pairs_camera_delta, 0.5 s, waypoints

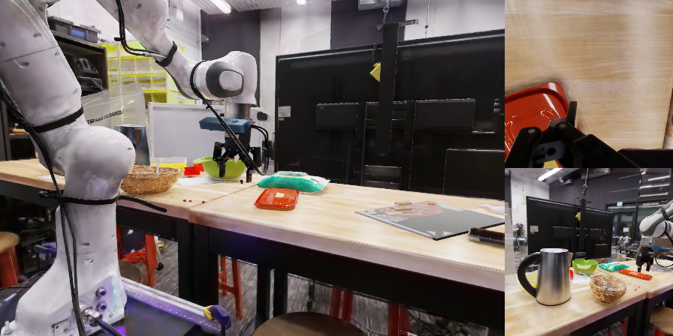R -50 35 883, -7 98 17, -86 -15 50, 89. Camera 238, 1 -99 -15

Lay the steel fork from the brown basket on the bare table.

position x=-145 y=-90 z=+74 rotation rx=+12.1 ry=-21.4 rz=-6.6
